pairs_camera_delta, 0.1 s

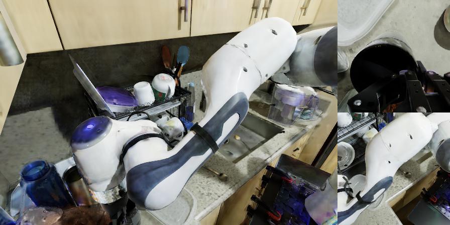R -135 310 479, 0 82 57, 11 56 -82, 7. Camera 659, -1 -85 -52

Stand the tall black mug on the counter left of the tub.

position x=+1 y=+3 z=-4 rotation rx=+0.4 ry=-0.1 rz=-0.4 grip=-6
